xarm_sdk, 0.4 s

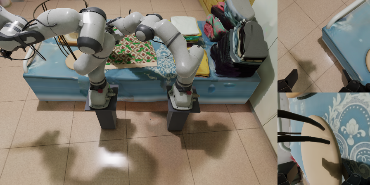R 364 438 62, -12 82 -57, 8 -56 -82, 88. L 8 763 372, 18 26 -95, 81 -59 0, 88. Camera -839 0 1162, 59 1 -81, 2 -100 0
right.set_servo_cartesian([364.1, 438.4, 62.4, -124.5, 0.0, 8.4])
right.set_gripper_position(850)
left.set_servo_cartesian([7.9, 762.9, 372.2, -180.0, -18.4, 54.0])
left.set_gripper_position(850)

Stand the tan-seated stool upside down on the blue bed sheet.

right.set_servo_cartesian([369.7, 401.4, 123.6, -123.6, 0.3, 8.5])
right.set_gripper_position(846)
left.set_servo_cartesian([8.1, 762.9, 372.3, -179.9, -18.4, 54.0])
